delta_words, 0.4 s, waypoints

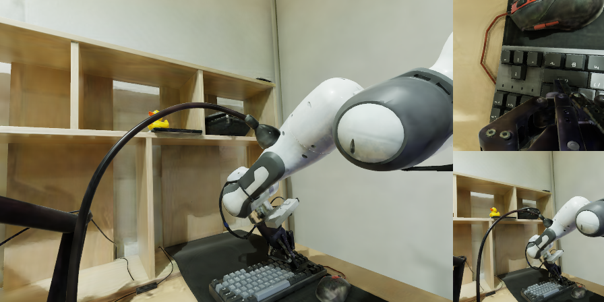R 200 325 662, 50 86 -11, -72 35 -60, 0. Camera 370, 0 -7 100, 100 5 0

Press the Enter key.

R up 50 tipaway 0 open 40
